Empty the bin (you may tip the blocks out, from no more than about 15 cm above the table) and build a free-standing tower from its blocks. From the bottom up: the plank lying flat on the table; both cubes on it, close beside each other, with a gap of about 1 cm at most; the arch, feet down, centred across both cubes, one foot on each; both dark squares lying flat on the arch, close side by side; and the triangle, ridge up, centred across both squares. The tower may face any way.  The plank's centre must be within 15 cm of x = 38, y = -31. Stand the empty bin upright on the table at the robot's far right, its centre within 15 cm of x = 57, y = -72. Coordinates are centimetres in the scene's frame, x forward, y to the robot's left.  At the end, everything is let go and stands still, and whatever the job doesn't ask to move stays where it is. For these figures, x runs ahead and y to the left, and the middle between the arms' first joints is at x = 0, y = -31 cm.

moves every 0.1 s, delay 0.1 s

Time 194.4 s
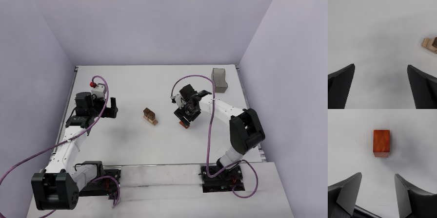C560 R539723358480596517567501574055 L435699367521557579598492480091

R483496520518498519500
R484494522516498516500
R485493521515498515500
R487492519515498513500
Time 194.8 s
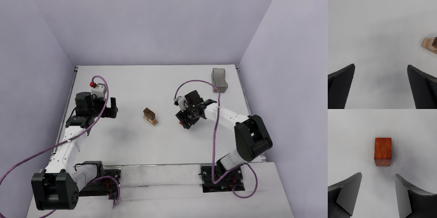C560 R538727359469591526567502574055 L435699367521557579598492480091

R488491517514498513500
R488488517512498511500
R489485517511499509500
R490484516510499508500
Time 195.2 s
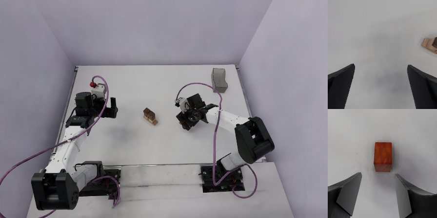C560 R537730359463588531567502574055 L435699367521557579598492480091

R491485514508499507500
R492486512507499506500
R493486511507499506500
R493486511507499506500
